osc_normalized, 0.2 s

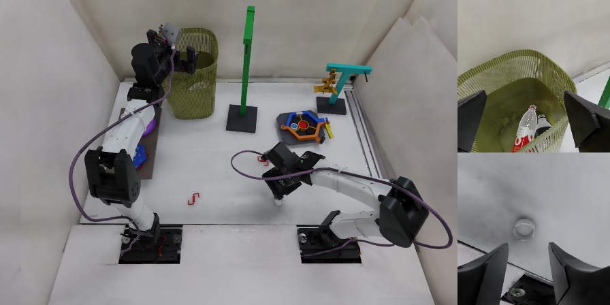R 152 -149 63, 21 17 -96, 56 -83 -2, 48. L 522 185 386, 91 -42 8, -41 -90 -13, 90. Camera -190 44 943, 50 -1 -87, -1 -100 0

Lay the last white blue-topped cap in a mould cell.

[-0.033, 0.010, -0.004, 0.002, 0.006, -0.023, -0.09, 0.000, 0.000, 0.000, 0.000, 0.000, 0.000, -1.00]
